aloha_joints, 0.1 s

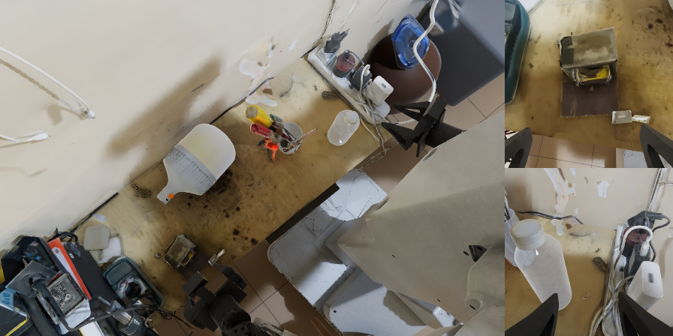R joints 59 -37 18 133 -13 3 -27, 220 -168 143, 91 17 -38, 18 -98 -1, 49. L joints -48 0 25 -127 1 37 21, 258 390 76, 67 4 -74, 3 -100 -3, 89. Camera 241 255 970, 14 -14 -98, -70 -71 0
[-0.837, 0.005, 0.433, -2.215, 0.018, 0.650, 0.372, 0.98, 1.028, -0.649, 0.319, 2.327, -0.225, 0.049, -0.476, 0.54]

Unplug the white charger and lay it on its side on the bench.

[-0.837, 0.005, 0.433, -2.215, 0.018, 0.650, 0.372, 1.00, 1.022, -0.689, 0.321, 2.274, -0.270, 0.134, -0.569, 0.56]
